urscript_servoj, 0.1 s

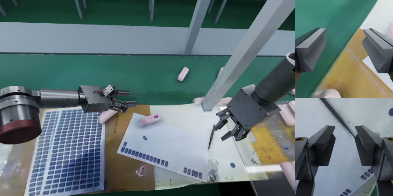R joints 165 -96 -100 -62 16 135 108, 374 -156 95, 0 -3 -100, -95 -31 1, 26. L joints 19 42 7 -92 -73 11 -6, 542 156 65, 40 -71 -58, -87 -49 0, 47. Camera 196 142 549, 58 -9 -81, -7 -100 7
servoj([2.8860, -1.6736, -1.7525, -1.0756, 0.2711, 2.3528, 1.8795]) # right
rq_move(173) # right
servoj([0.3305, 0.7266, 0.1273, -1.6086, -1.2688, 0.1926, -0.1078]) # left
rq_move(110) # left

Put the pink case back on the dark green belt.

servoj([0.3368, 0.7289, 0.1222, -1.6486, -1.2516, 0.2038, -0.1026]) # left
rq_move(90) # left
